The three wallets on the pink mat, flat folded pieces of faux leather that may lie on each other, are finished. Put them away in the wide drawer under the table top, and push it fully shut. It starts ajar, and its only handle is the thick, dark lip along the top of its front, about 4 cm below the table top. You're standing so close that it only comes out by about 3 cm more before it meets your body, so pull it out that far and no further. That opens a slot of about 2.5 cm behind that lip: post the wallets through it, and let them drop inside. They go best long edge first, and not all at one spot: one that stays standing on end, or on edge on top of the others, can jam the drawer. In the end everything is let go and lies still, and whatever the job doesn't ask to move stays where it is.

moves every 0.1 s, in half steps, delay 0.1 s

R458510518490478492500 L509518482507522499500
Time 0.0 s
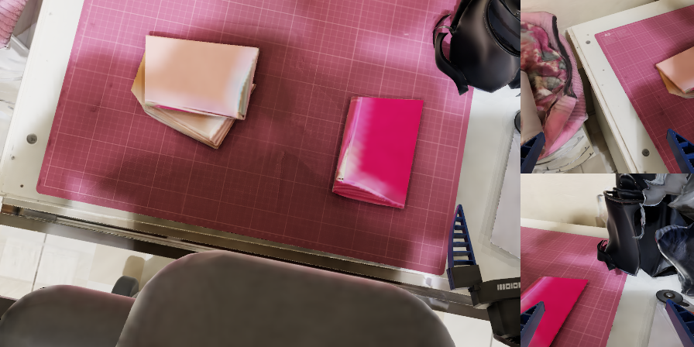C582 R577680265491525597600499510102e550641144 L401656297545558568583500445102e385650197

R417520535479458483500 L518536466514544497500
R395518546476448480500 L520544461514546493500e504502495
R391518545478446480500 L520542461516546493500e492484493
R392516543478446480500 L517546457512548496500
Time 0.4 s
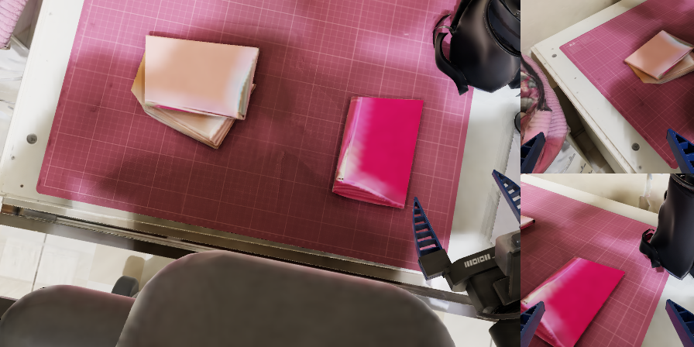C582 R562685271469542586593492537102e572637149 L405662290565550557563507422102e386651197

R394516544478446480500 L519546458512548496500
R395512546480446479500 L519546458512548496500
R398512549482446480500 L518548455510548496500e448422527
R401512553480446479500 L518548455510548496500e446418543
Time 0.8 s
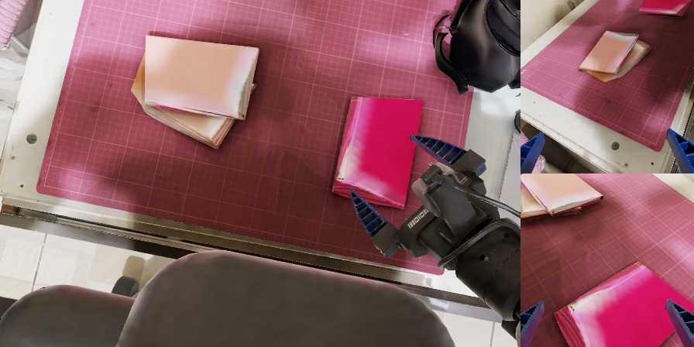C582 R540691279448561560571491570102e597640175 L409671282584542535530518406102e379642200

R408512556480448479500 L516550455510548497500
R411510561480448479500 L515550457510548497500
R412508564480448479500 L515548458512550498500e463428602
R425504558494450476482 L513550458512550498500e474434619
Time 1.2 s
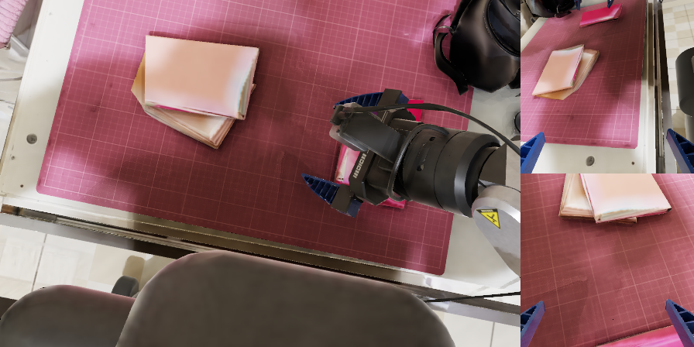C582 R522695288442577526539498592102e601647217 L413681273592538507495529404102e370627213

R440504553509452473482 L508550458509548499500
R450508544516452472490e454454613 L509568452507516520500
R453506541518452473500e456444599 L510584448508484540500
R461508543518452471500 L508588432505476541500
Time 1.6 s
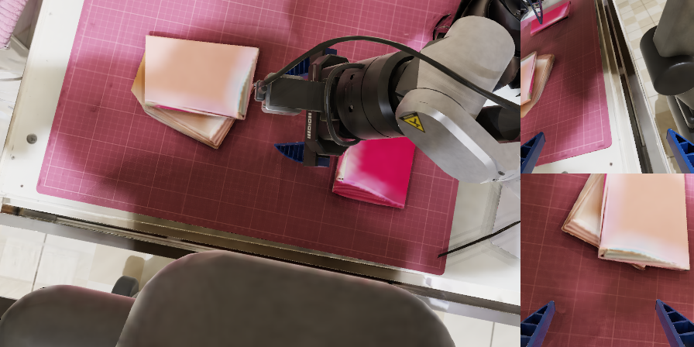C582 R510697298452587511502489599085e589643246 L416694265588547493473536411102e367614228

R459508542520454471500 L504586437505474541500
R459506542520454471500e435450571 L504586441509474542500
R459506542518452471500e432442567 L505584444510474541500
R465506549521454470500 L505546465504484521500
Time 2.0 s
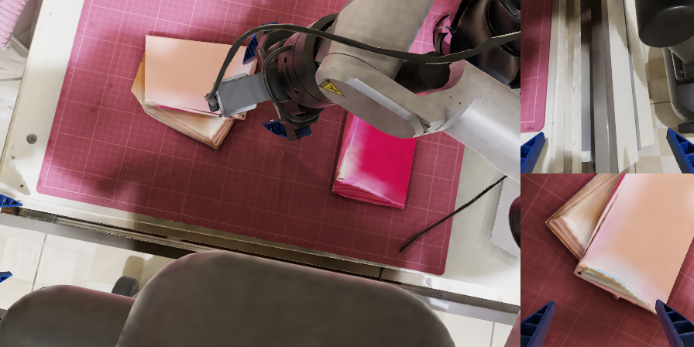C582 R501699306467594509464478591084e576635261 L416714254568573512479534408102e368605215

R464506546520454471500 L507508483
R465506544518454471500
R466506547518454471500e419448534
R464506546518454471500e422446529
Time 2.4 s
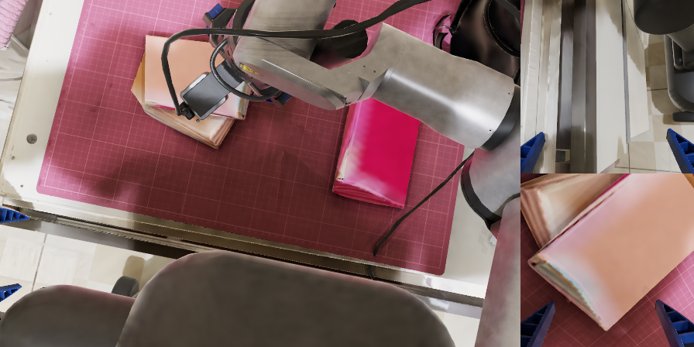C582 R494701315483598514430478568084e560628270 L417717250563576515482534408102e369604211

R471504551521454470500
R468506547520454471500
R466506547520454471500
R464506546520454471500e423478499
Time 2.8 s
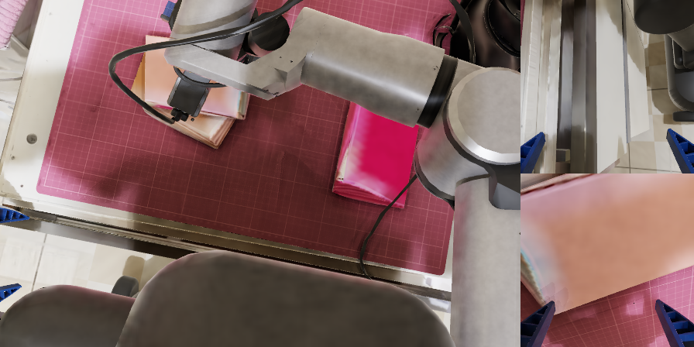C582 R487703325497597525407488536084e544621273 L417717251563576516482534408102e369604211

R464506546520454471500e426482496
R485500531514474482500
R496500509503496497500
R502498505
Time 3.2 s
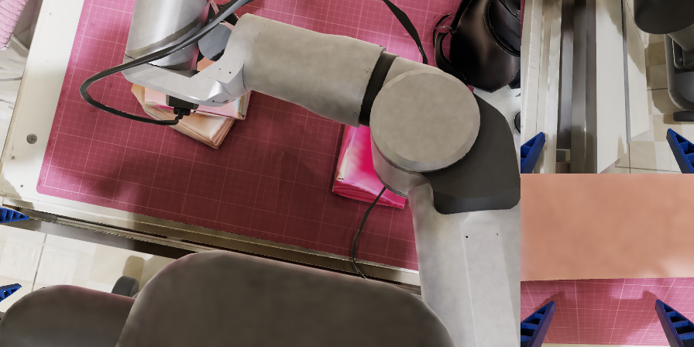C582 R482704332504593535401500511084e533619273 L417717251563576516482534408102e369604211

R501498503
hold
hold
L500522504510502497500
L503542508519502497500
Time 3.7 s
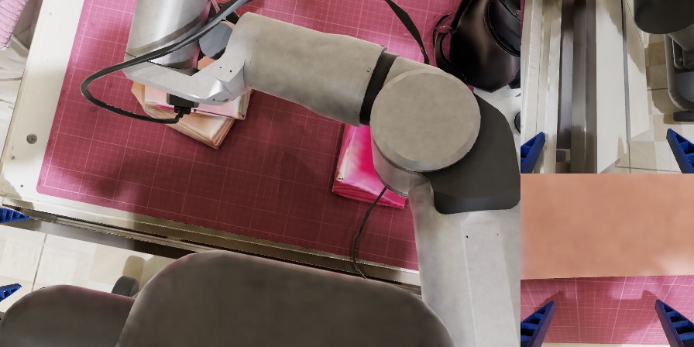C582 R482703332504593535401500512084e533619273 L417718251563576516481536409102e370606209

L505548509521498496500
L506546511524498494500
L503536508512498496500
L502526505
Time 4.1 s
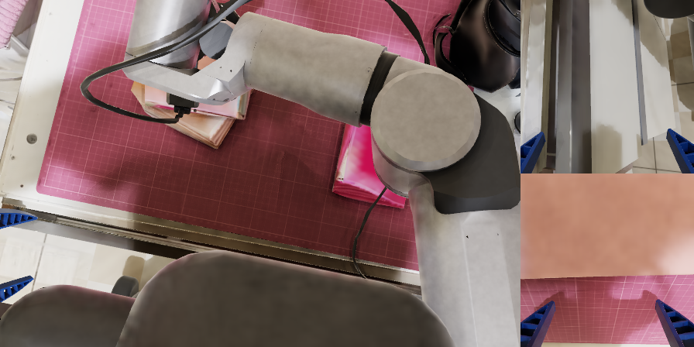C582 R482703332504593535401500512084e533619273 L418727252565571527482549415102e372619201

L501518503
L501518498
L499510491
L497502486496500500500
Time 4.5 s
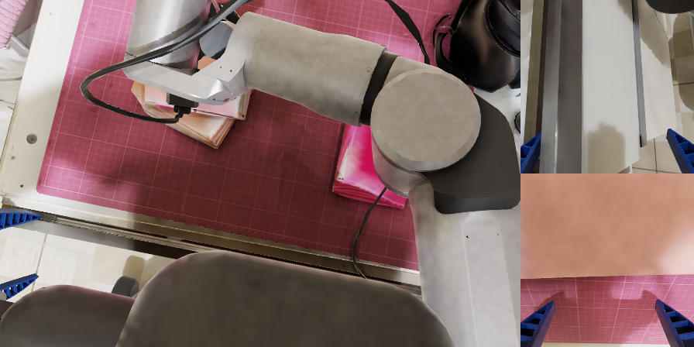C582 R482703332504593535401500512084e533619273 L418731253565570528482550415102e373623201

L493498469488500502500
L490494455481502503500e493470506
L489494452479502504500
L491494458481502505500
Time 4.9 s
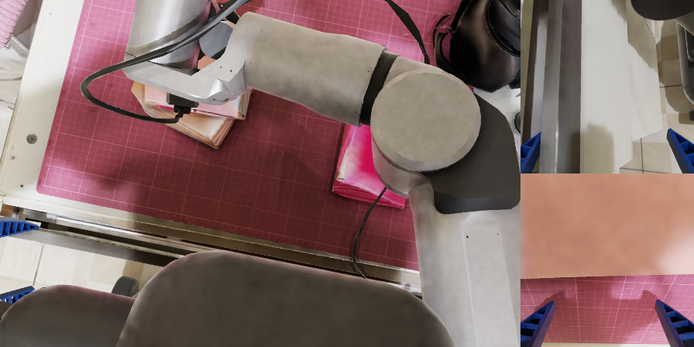C582 R482703332504593536401500512084e533619273 L417730247564573522482542411103e372620202

L493496469486500503500
L496498477491500501500
L497500486
L499500493
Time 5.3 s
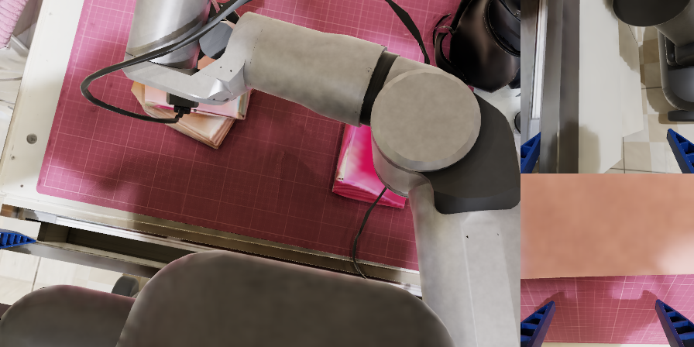C582 R482703332504593536401500512084e533619273 L416729243563576516481535408103e371616204

L499500493
L499500493
L499502493
L499502493
L500502494
L500502494
L500502496
L500502496
L498502495
L498502495
L500502496
R498522495 L500496500
R496546490 L501490507
R497548486 L501466503
R498534488 L500446500
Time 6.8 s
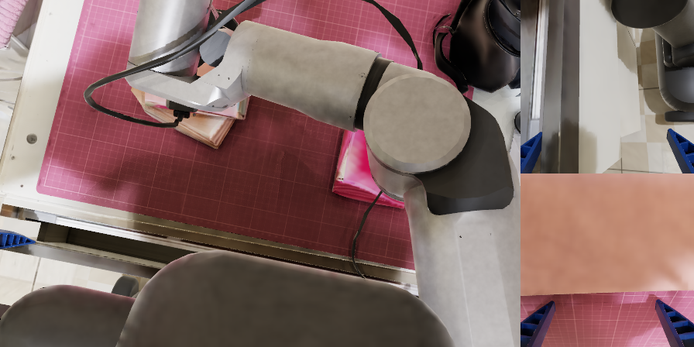C582 R481708331504593536401499512084e532621272 L416727242563576515481534408103e371614205

R499516482 L515460500488486487460
R497508471 L534478501477470471460
R498504462494506498500 L540486503472466467460
R500504457490512498500 L539486505472466467464
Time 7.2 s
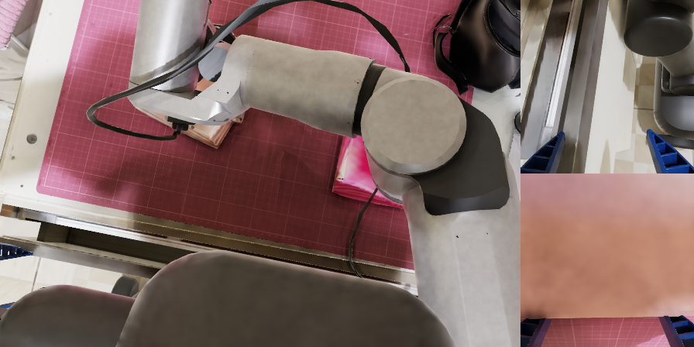C582 R481711327504594535401500514084e532623272 L420720241571569515498523403062e371611204

R491502447486514503500 L538484507472466467477e506536485
R489502437481514503500e493486501 L539484505471466465492e507538481
R486502434481510503500e495482502 L537486509473466465500
R485500440486504503500 L536486508472466467500
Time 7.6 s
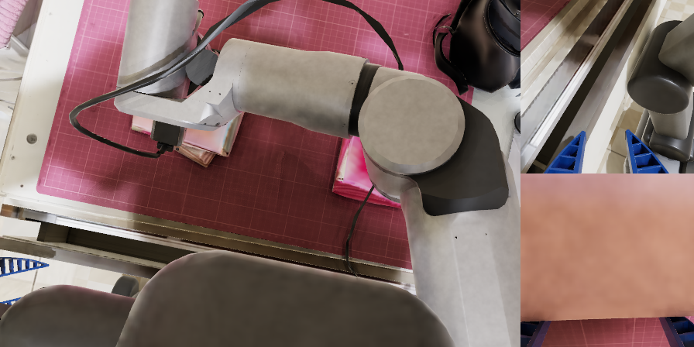C582 R480711316506597524403500525084e532621272 L428717241582553521526497404033e372618202

R484502438486500503500 L538486507471468465500
R482502437486496503500 L538486507471468465500
R479504433483488504500 L535488510471468465500
R479504433483484504500e501482503 L534488507471470465500
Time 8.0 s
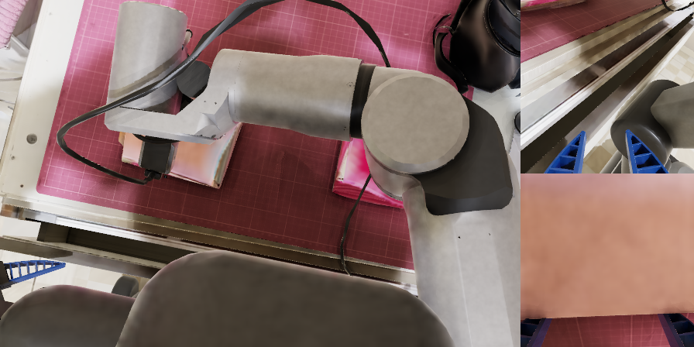C582 R476711304504599514403500524084e532620273 L436714241587537531544467417033e374625198

R482502432491478501500e499474504 L535488510472470463500
R486500438501470498500 L535488510472468463500e527540470
R490502451500476500500 L533492509472470463500e531538467
R495502470500486500500 L530492510472470463500
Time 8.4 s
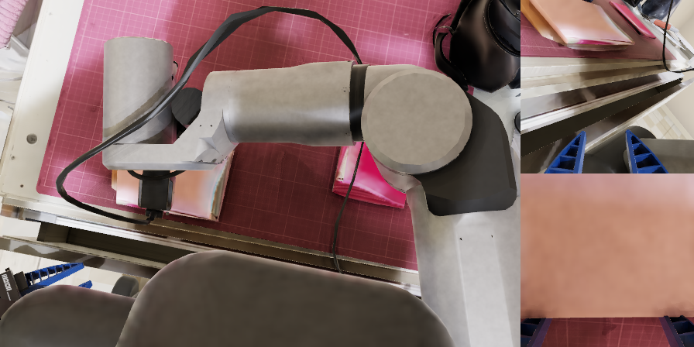C582 R472712291501600509400500509084e532617273 L443711242587522544547437438033e378632194

R501502487501494498500 L530492510472470463500
R500502494e492482499 L531492508472470463500
R500502496e491482501 L531492508473470461500
L531494508473470461500
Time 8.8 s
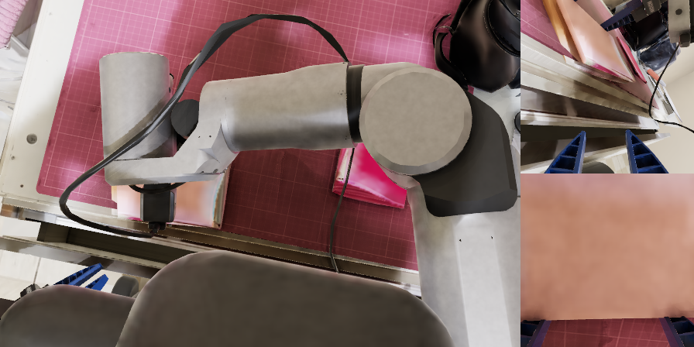C582 R472712288500600508400500505084e532616273 L450710243580510560537414465033e385639188

L529496509473472461500
L529494509473472459500
L529496508473472459500
L527498507473472459500
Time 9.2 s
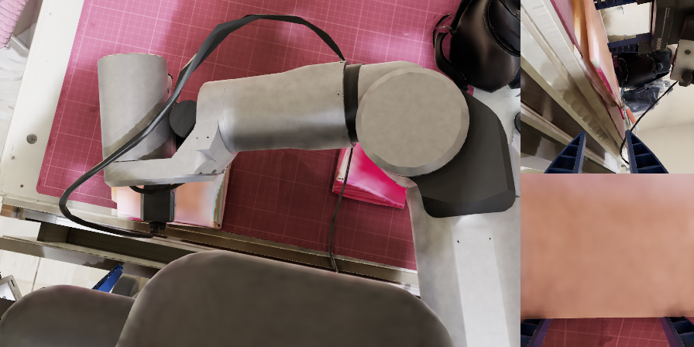C582 R472712289501600509400500505084e531615273 L456709244567502574514401490033e392644183

L515498506486484477500e532510479
L505498504496496494500e515502489
L495500507
L498500506
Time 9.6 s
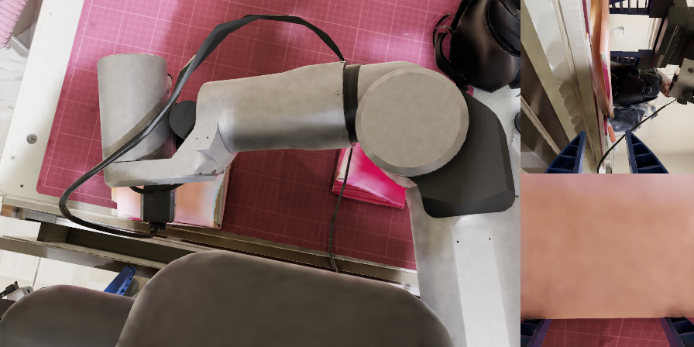C582 R472712288501600509400500505084e531615273 L459708244561500580500400501033e398646179

L498500506
L498500506
L499500504
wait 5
R497490503500502500500
R491482505500506500500
R491482505
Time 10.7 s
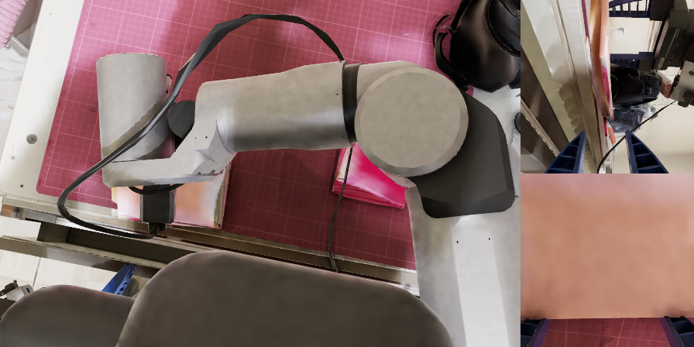C582 R472711288501600508400501506084e531614273 L459708244560500580500400500033e398646179

R495488502
R493494486500490500500
R489496474500478500500e496482500
R488496465499472502500e497482501
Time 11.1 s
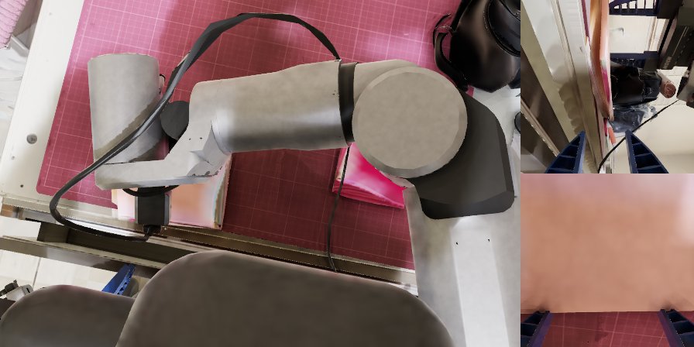C582 R470709286501600508400501502084e530613273 L459708244560500580500400500033e398646179

R491496464502468501500
R496498468502474501500
R497498469500482500500
R500498485500490500500
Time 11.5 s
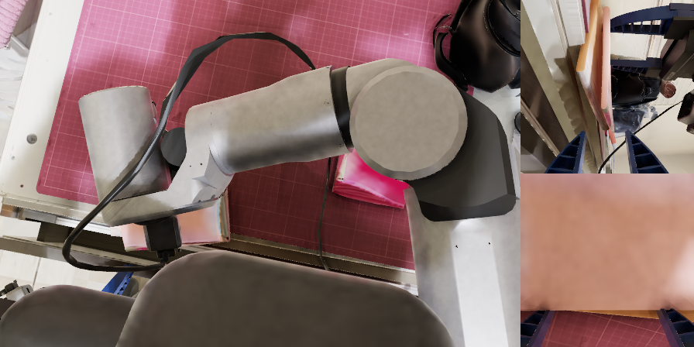C582 R469709279499600508402500483084e529611273 L459708244560500580500400500033e398646179

hold
R496494516
R494488526
R490460546
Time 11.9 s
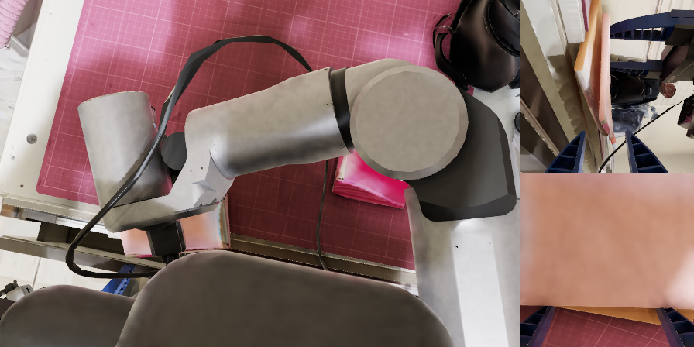C582 R469709279499600508402501479084e530610273 L459708244560500580500400500033e398646179

R487436559
R490454546
R494484519
R499498504
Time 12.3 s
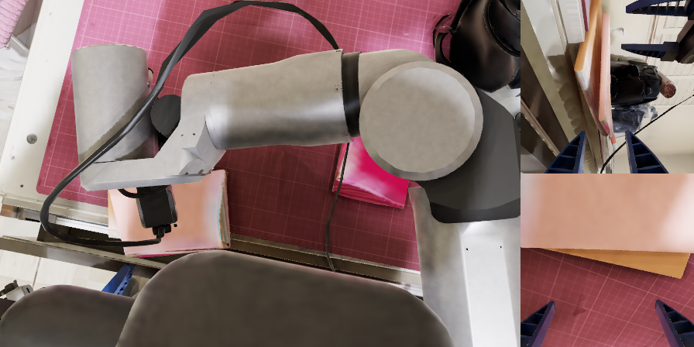C582 R467701286499600508402500479084e530607273 L459708244560500580500400500033e398646179

R499498504
R499496504
R499496504
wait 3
L503500514502502501487
L506500528502506501487
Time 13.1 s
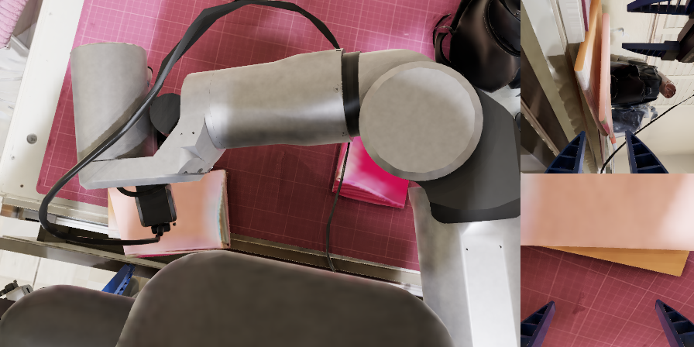C582 R467701287499600508402500479084e529607273 L459708245560500580500400500030e397646180

L509500532502512501493
L510500528500514500500
L511500522500508500500
L509498515
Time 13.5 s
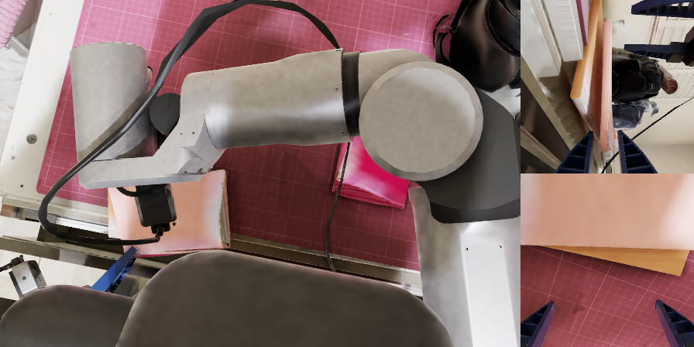C582 R467701287499600509402500479084e529607273 L461709251566500575500400500020e394648184

L504500506500502500480
L502500501500500500480
L501500498500500500493
L501500498500500500493
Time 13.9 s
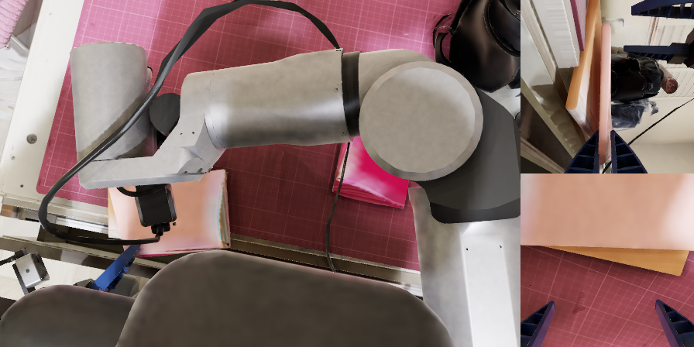C582 R467701287499600509402500479084e529607273 L462708252566500575500400500008e394648184

L499502497500500500493
L499488497
L500476496
L495464485
L493460474
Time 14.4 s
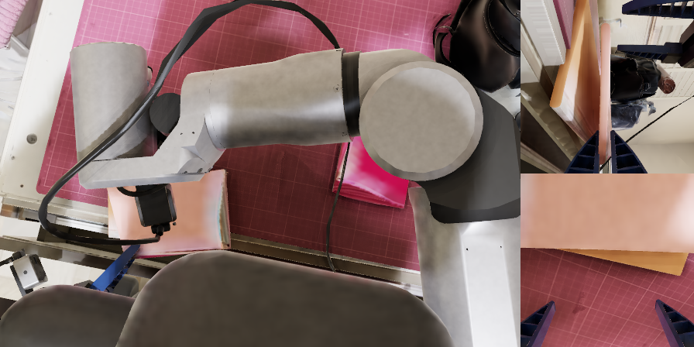C582 R467701287499600509402500479084e529607273 L462705252566500575499400500008e393646183

L495476481
L499492493
hold
hold
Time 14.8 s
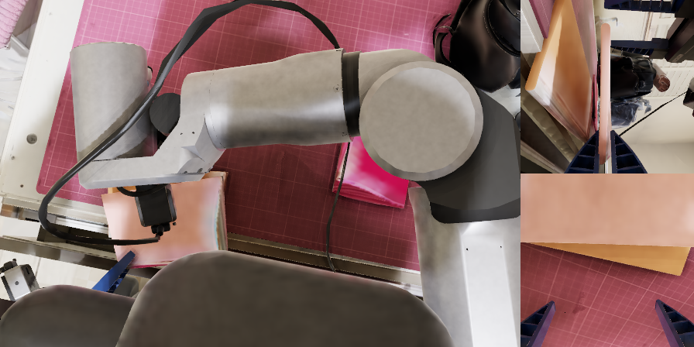C582 R467701287499600509402500479084e529608273 L461701249566500575500400500008e392642181

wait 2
R480528501500506500500
R461556500500510500500
R473558491497506501500
R493546491
R499526480
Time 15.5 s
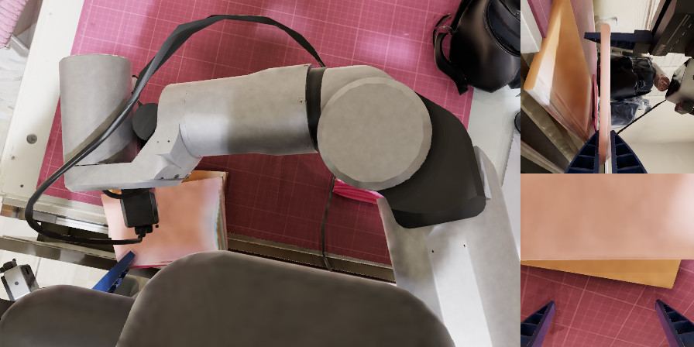C582 R462709287498600509401500484084e524613271 L461701249566500575500400500008e392642182

R498510462
R498502458
R498502462
R500502478
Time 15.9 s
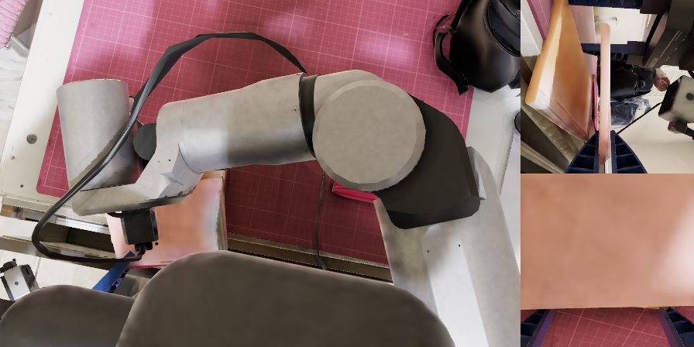C582 R462711281498600508401500485084e523614271 L461701249566500575500400500008e392642182

R499502491
R499496508
R501492520
R501466535
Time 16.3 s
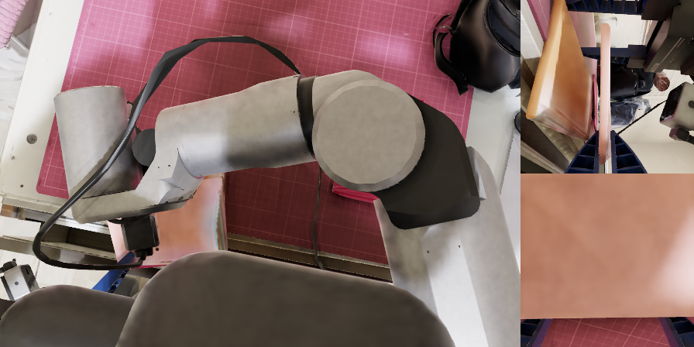C582 R462711280498600508401500484084e523613271 L461701249566500575500400500008e392641182

R502440544
R498458532
R498488510
hold
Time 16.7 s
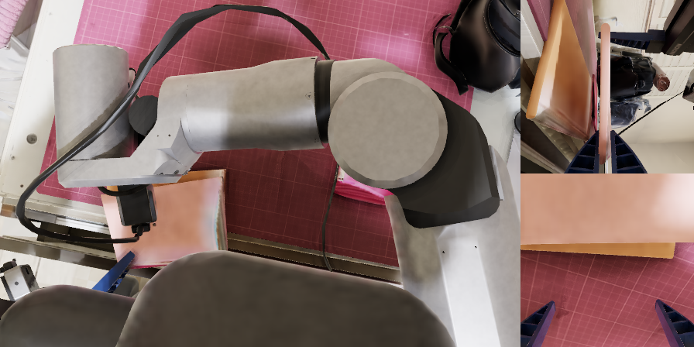C582 R462703287498600508401500484084e525609272 L461701249566500575500400500008e391642182

hold
R540492534503524499500 L550490520487516495493
R581482567505550498500 L598480540474532490493
R603480581505558498500 L606468543465536490493
R603484570504556500500 L596470534459536494493
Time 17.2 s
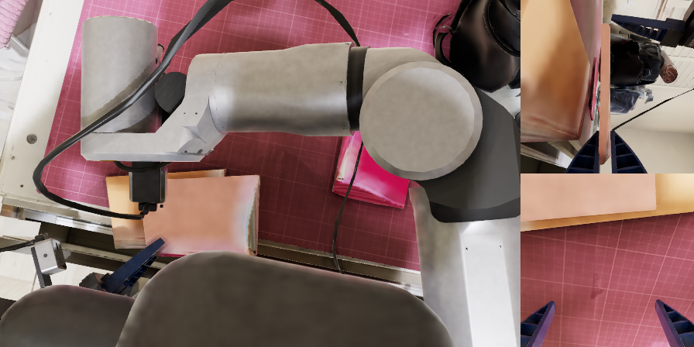C582 R473700296501599511400500508084e532607273 L473699254576507564497401515008e386642189

R611492545504558500511 L580464521457532494493
R614498522503558499511 L566462514455530495493e456498605
R610504501500556500507e571478496 L554466505450524495493
R601506489499556502500e570478492 L550464505450520495493
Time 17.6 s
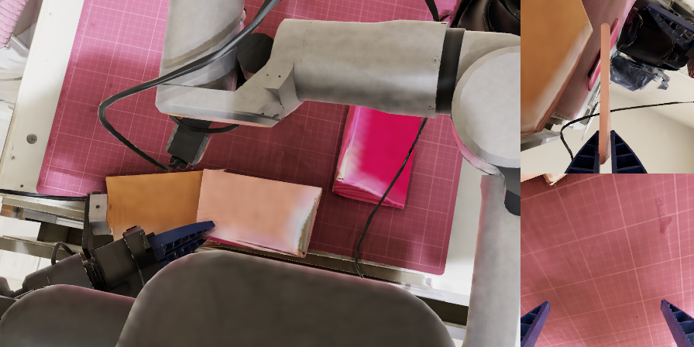C582 R495699304506599512414499550094e547604274 L489693258589523540500413550008e376642209

R606508478497554501500 L551470501449518499493
R610512469497556501500 L553476502450516501493
R613516461497556503500 L561480499448514505493
R613516459497556503500 L567484495449514510493
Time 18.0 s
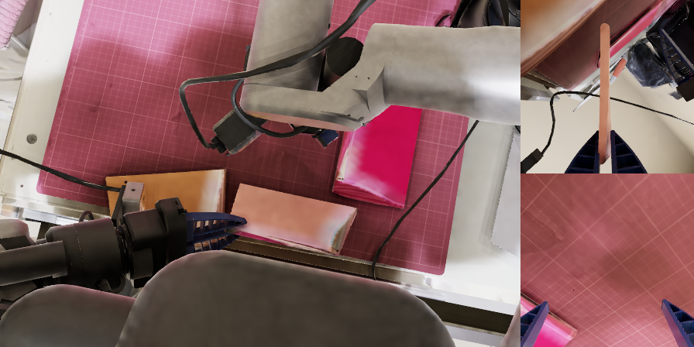C582 R517700300509599508443499582095e563600271 L499689258592535518507441580008e374643231

R616516458497556501500 L564480487452514513493
R615516456499556502500 L555480481451512515493e555528604
R615516456499558504500 L560480468455510516493e571546585
R615518456497558503500e592514433 L567488456460508518493
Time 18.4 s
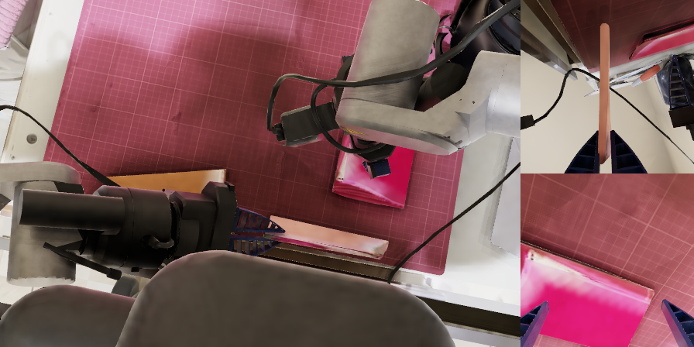C582 R541703292509600503482498598095e582599262 L511687254588548494519478596008e385652251

R614518458497558503500e586518427 L577498449470504516493
R613516455496558505500 L579514448477504514493
R567510473499532502500 L563534450481502514493
R520506489500508500500 L543550457486500518493
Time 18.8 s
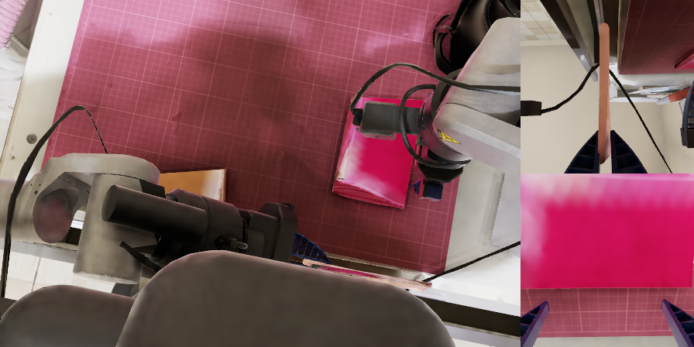C582 R564705285508600499522500598095e597601249 L526689244581556480522502597008e405666259

R494502498 L525562460485498520493
L518564466489498517493
L528560474488500513493
L541552478489500506493
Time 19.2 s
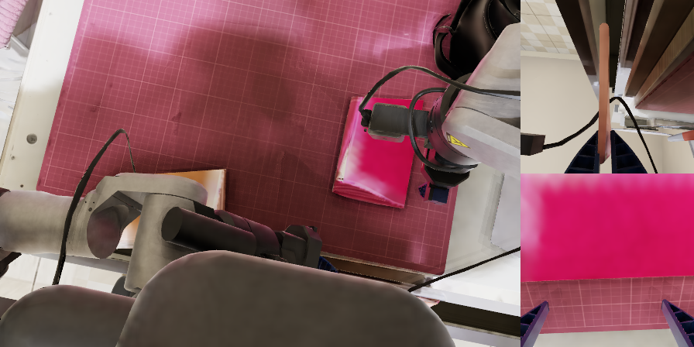C582 R565706284507600498523500597095e598601247 L532701237573564476520513597008e416673257

L531544487
L515542489
L507524494
L502508494
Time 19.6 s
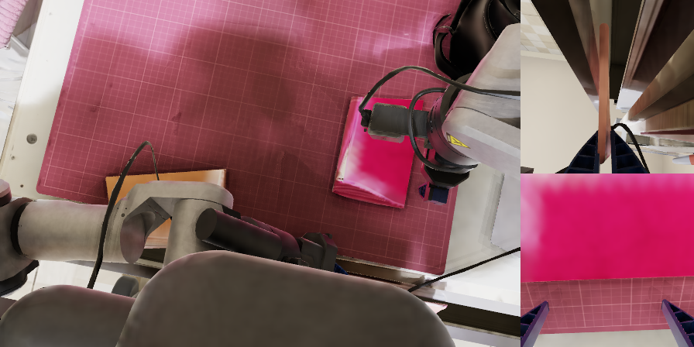C582 R565706284507600498523500597095e598601247 L537710235572564474520517597008e421675254

L501500498500502500524
L501500498500500500524
L500502500500500500517
hold
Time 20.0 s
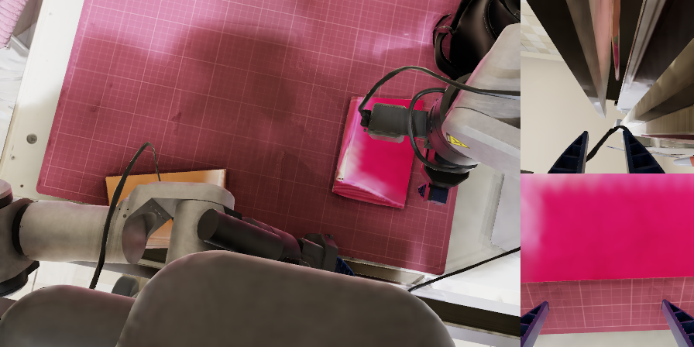C582 R565706284507600498523500597095e598601247 L537710235572564474520517597030e421675254

hold
hold
hold
hold
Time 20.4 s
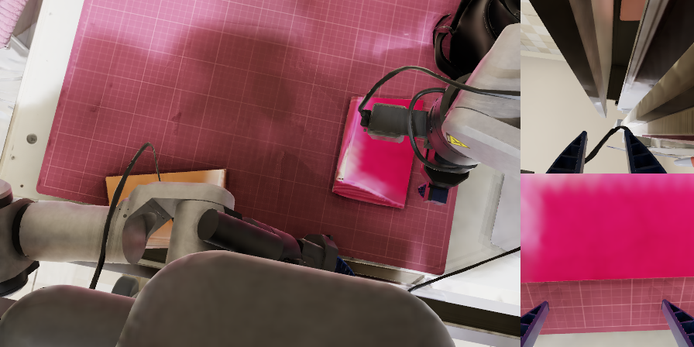C582 R565706284507600498523500597095e598601247 L537710234572564474520517597031e421675254

hold
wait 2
R498516506 L496474505504504501500
R497534512 L494446510508506501500
R497530507 L474438528514508502500
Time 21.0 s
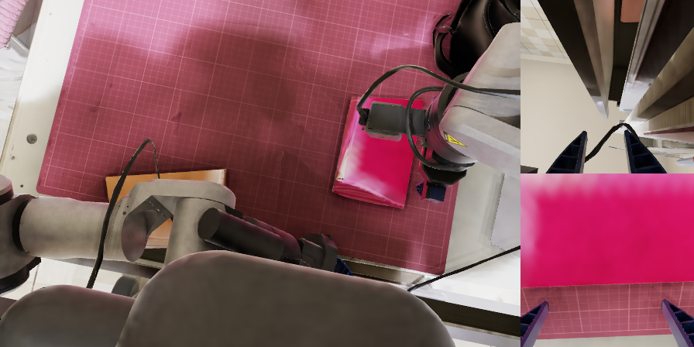C582 R564708285507600499523500597095e598602248 L536707235571565474522515596031e421674256

R497520501 L448446539516512502500
R491508501 L422454559523510490500
R487504501 L406458572529508477500
R477500504499510497500e490516513 L396478566532502474500
